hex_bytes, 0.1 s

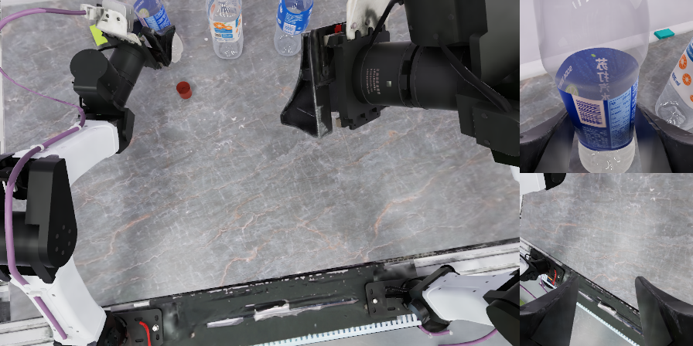R 64 395 155, -62 71 34, 77 44 47, 55. L -191 632 411, 33 3 94, 94 -8 -33, 53. Camera 741, 2 98 18, 100 -2 0

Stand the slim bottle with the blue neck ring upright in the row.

8008008008008008005D575E8047ED8027E67F3DAF
